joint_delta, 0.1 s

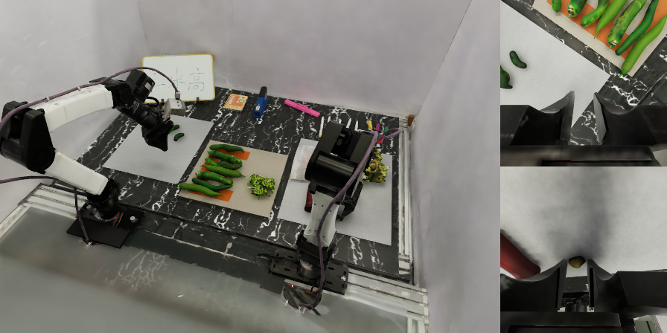R joints -13 88 46 -46 0 -3, 202 -353 16, 5 -1 -100, -17 -99 1, 32. L joints -11 65 52 -51 24 39, 227 210 130, 32 -47 -82, -82 -57 0, 28. Camera -427 -285 829, 66 21 -72, 30 -95 -1

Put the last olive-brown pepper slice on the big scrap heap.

R500500500500500500494 L500500500500500500501
